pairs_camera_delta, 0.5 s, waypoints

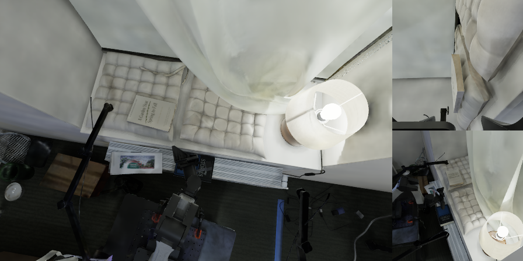R -96 91 956, -24 -91 33, 6 33 94, 72. Camera 1046, 0 -24 -97

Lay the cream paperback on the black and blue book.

position x=-16 y=+1 z=+14 rotation rx=+0.3 ry=-3.3 rz=-0.4 grip=+2
